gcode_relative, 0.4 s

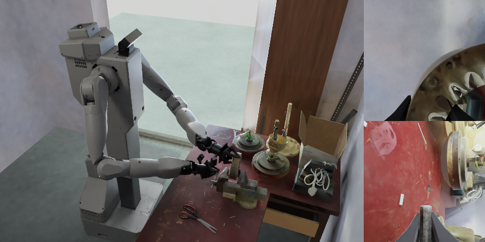R 661 -98 54, 77 52 -37, 42 2 91, 13. L 778 -212 268, 93 -36 -2, -2 0 -100, 35. Base. Camera 877 -1489 1365, -25 79 -56, 95 30 0

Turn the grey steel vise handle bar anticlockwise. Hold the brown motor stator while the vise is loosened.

T1 G91 G1 X0.3 Y-1.4 Z-12.4 A-6.1 B-0.1 C-0.1 S0.0
T2 G91 G1 X0.3 Y0.3 Z0.0 A0.1 B0.1 C0.1 S0.0
